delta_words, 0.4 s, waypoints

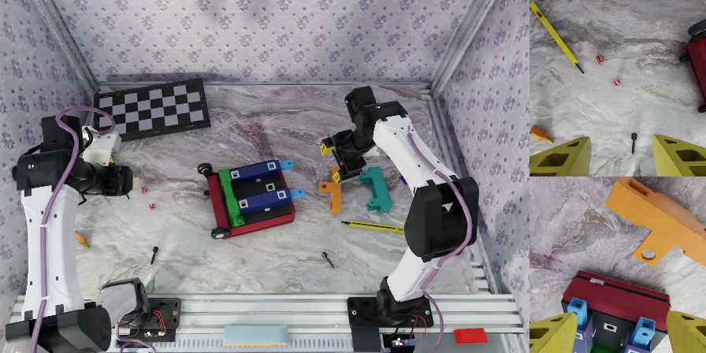R 171 809 507, -34 93 11, 38 24 -90, 58. L -326 704 400, 7 90 44, 100 -4 -6, 37. Camera 953, 0 86 50, 100 0 0

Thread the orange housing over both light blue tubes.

R right 4 down 31 near 10 tipnear 13 cw 27 tipright 3 open 1 L left 17 up 6 near 5 tipaway 1 ccw 5 tipleft 2 open 1
